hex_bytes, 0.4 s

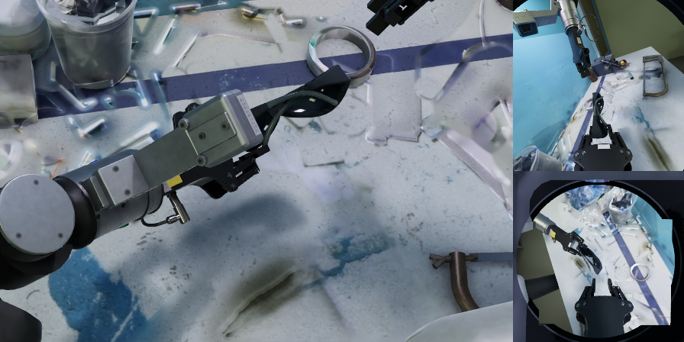R 184 512 492, -45 88 -17, 19 28 94, 29. L 63 607 403, 67 39 64, 50 39 -77, 36. Camera 754, 11 85 51, 99 -12 0

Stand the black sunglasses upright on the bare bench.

8587B085089E77177698588A7B87E99348F2B07FFF
